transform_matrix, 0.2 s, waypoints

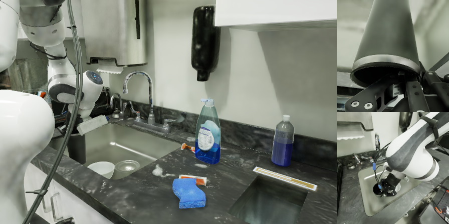R 429 448 32, -3 61 -79, -100 -9 -4, 11. Camera -109 -453 407, 80 54 -27, 56 -83 0
matrix: 0.095 -0.995 -0.025 0.429 -0.784 -0.090 0.614 0.448 -0.613 -0.038 -0.789 0.032; gripper: 0.011

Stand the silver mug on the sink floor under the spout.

matrix: 0.038 -0.999 0.006 0.460 -0.789 -0.027 0.613 0.427 -0.613 -0.028 -0.790 0.051; gripper: 0.000
